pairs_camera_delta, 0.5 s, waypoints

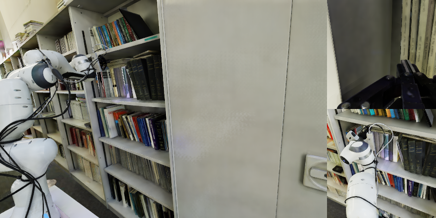R -451 -394 1318, 58 -40 71, 20 92 35, 0. Camera 611, -8 -97 -21

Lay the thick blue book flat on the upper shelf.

position x=-33 y=+47 z=-69 rotation rx=-5.8 ry=-0.3 rz=+4.8
